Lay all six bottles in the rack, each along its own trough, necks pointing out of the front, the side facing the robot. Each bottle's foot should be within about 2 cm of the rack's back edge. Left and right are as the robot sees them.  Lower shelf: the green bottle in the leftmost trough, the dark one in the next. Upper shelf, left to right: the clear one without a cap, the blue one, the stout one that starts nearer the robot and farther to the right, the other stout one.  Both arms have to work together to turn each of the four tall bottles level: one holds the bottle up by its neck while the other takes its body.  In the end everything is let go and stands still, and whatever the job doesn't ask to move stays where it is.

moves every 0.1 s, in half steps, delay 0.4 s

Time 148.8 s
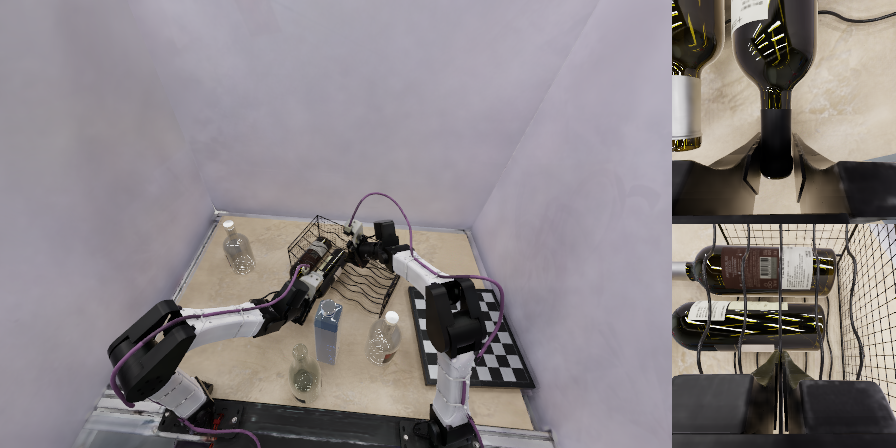C546 R510689392427554542550501586003 L476708354532572562585507448028

R500508500 L511504517
R500508500 L512502514
R501508502 L512500514
R501508502 L512500514
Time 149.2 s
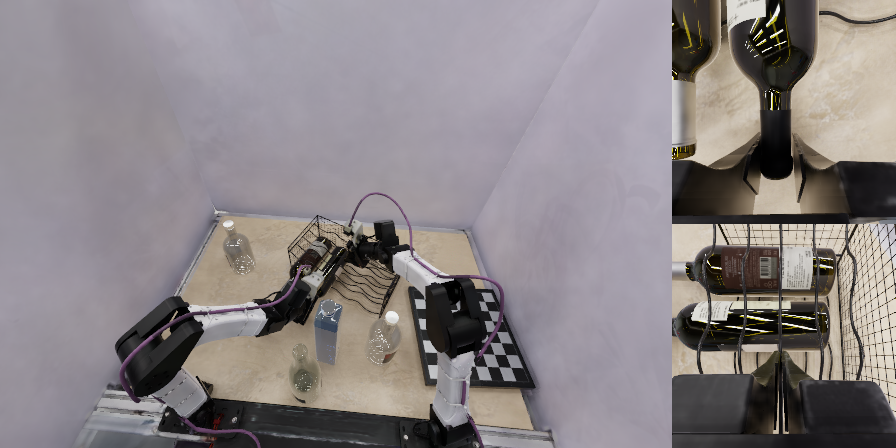C546 R510689392427554542550501586003 L477710355531572562585507449028

R501508502 L512500514
R500508500 L510500511
R501508502 L505500506
R501508502 L504498503
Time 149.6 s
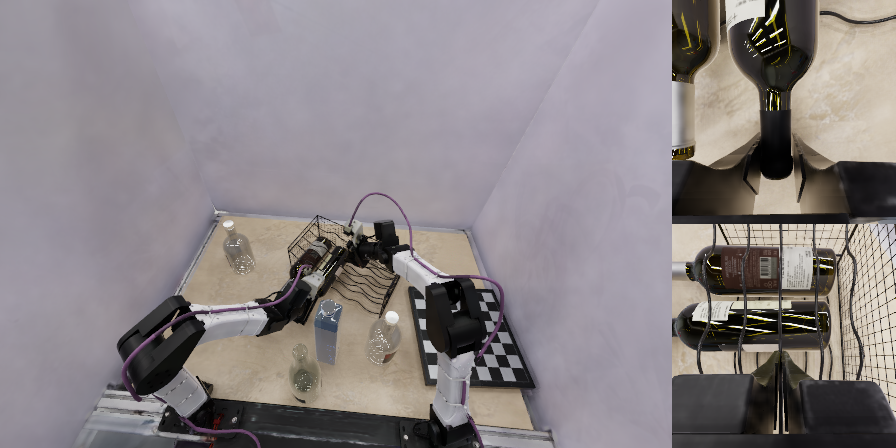C546 R510689392427554542550501586003 L477710356531572562586507449028

R501508502 L504498503
R500508500
R501508502
R501508502
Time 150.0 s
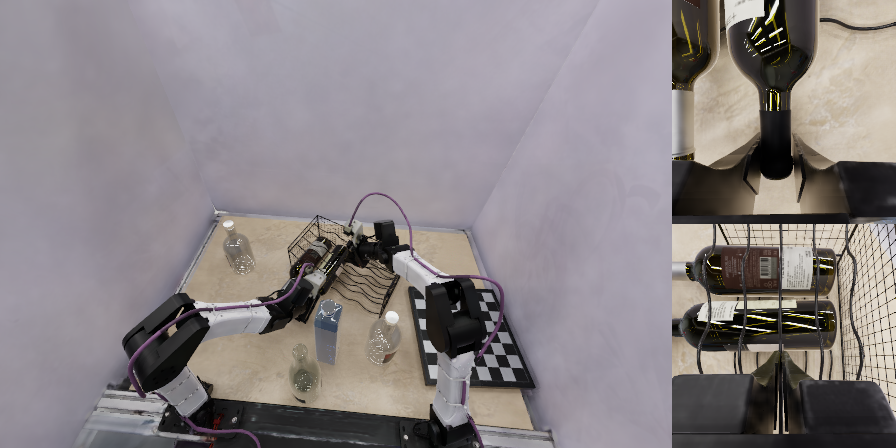C546 R510689392427554542550501586003 L478710357530572562586508449028

R501508502
R501508502
R501508502 L503498501
R501508502 L504496505
